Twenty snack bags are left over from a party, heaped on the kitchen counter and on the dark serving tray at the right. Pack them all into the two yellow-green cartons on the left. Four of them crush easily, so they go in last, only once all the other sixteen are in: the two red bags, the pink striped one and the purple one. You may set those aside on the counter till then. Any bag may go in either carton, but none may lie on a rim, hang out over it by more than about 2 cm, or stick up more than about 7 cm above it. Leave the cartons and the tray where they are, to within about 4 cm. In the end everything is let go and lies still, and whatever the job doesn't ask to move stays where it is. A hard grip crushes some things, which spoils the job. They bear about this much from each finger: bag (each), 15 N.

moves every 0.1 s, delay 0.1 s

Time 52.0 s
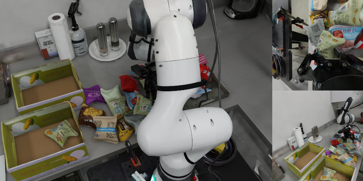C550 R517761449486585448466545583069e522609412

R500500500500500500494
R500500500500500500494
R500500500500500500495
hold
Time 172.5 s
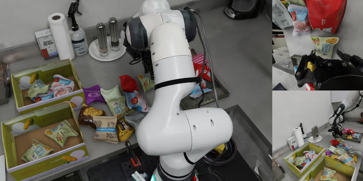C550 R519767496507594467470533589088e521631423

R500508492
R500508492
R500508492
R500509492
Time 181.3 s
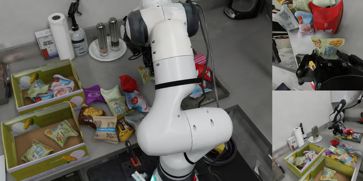C550 R519758495506595468473532591080e521623420

R501492493
R501492495
R500492496
R500493497
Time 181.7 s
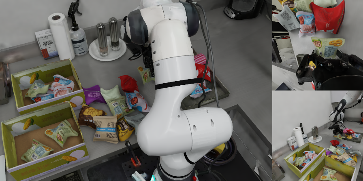C550 R519757494506594467473533590080e521622420

R500496498
hold
hold
R501502500
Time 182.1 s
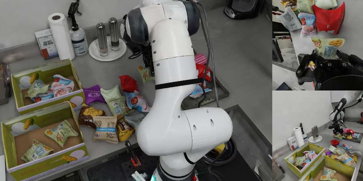C550 R519756493506594467473533590080e521621419

R501502501
R501501502
R501501502
R501501502
R501501502
R501501502
R501501502
R500501502
R500501502
R500501502
R500501502
R500501502
R500501502
R495491498
R491480494
R473468478501497501500
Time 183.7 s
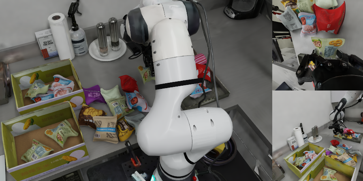C550 R519755493506594467472533590080e520620418

R457459462501494502500
R440456444502488503500
R432458433504484504500
R430462428506481504500
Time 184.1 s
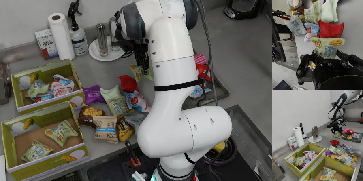C550 R506747486507595468464532588080e517611413

R432465425507480505500
R435467425507479505500
R438467427507479506500
R439467429508479506500
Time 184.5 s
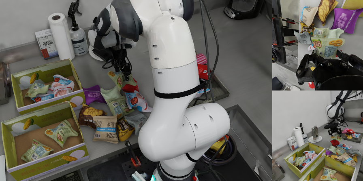C550 R482738468509596475444526579080e511597399

R439467432508478506500
R439467433508478506500
R439468434508478506500
R439468436507478506500
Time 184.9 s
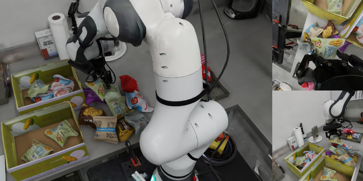C550 R459729449508598483426517565080e508588387

R439469437507479506500
R438469439508479506500
R438470441508479506500
R437472441508480506500
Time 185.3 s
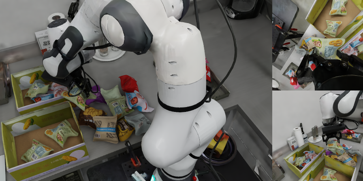C550 R438721430506599491412510546080e506583376

R437474441507480507500
R444493444506485505500
R451511448505490504500
R470538462503496503500
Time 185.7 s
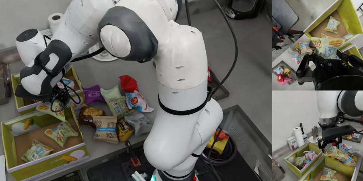C550 R418715411502600498403503525080e503582370

R484560473
R499576485
R508582491500503501500
R511582494500504501500
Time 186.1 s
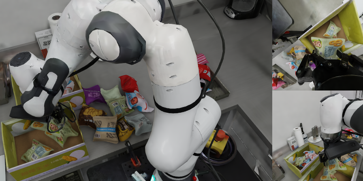C550 R414730402501600500402501520080e495587373

R512579494500504501500
R508567493500504502500
R505555494500503502500
R500534496501503502508
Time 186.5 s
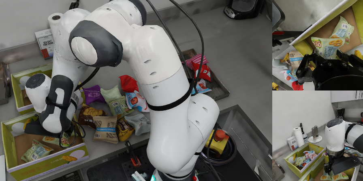C550 R419753401502600499402502520080e485597380

R496517499501503502508
R493505500501503502506
R493500501501503502500
R495499500501503502500
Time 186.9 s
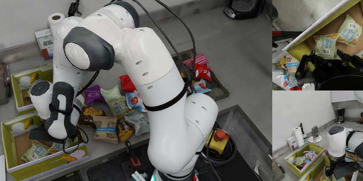C550 R420759400501600499402501520088e481601381

R496500499501503501500
R497500499501503501500
hold
hold
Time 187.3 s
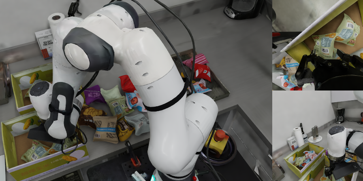C550 R419759400500600500403500522088e481601381

hold
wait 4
R501488499
R501476499
R503449500
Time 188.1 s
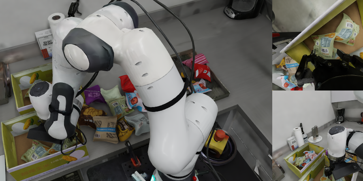C550 R418759400500600500403500523088e482601380

R506425500
R515418501494486499500
R523421503490472500500
R533435507486461501500
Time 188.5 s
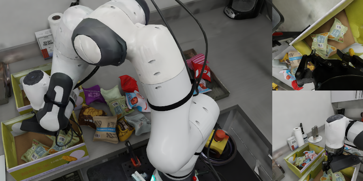C550 R415743401498600499402498518088e490593378

R539449510484455501500
R544467512483453502500
R544478512482451503500
R542490512482451504500
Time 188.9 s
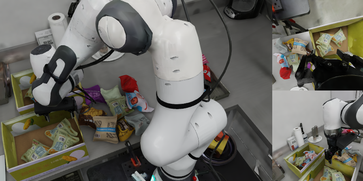C550 R425729406500599485403497477088e503586379

R539498513481451504500
R534505513480452504500
R529511512479452505500
R527516514479451505500
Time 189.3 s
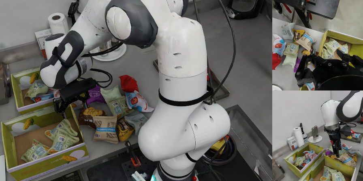C550 R439730412509595472424488436088e508587384

R526519515479451505500
R525520516479452505500
R524521517479452505500
R528527521482461505500
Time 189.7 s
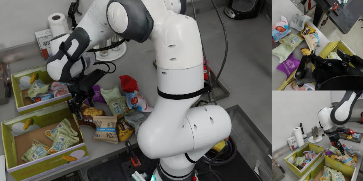C550 R450736417523590463463474411088e508594395

R532533524485470504500
R527535520489482503500
R521534515492490502500
R509521508494494502500
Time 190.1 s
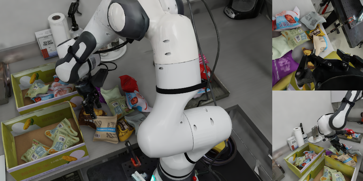C550 R459747423532586461488463408088e508602404

R500509504496496503500
R495500503497497503500
R495496503498497503500
R496495503498497503500
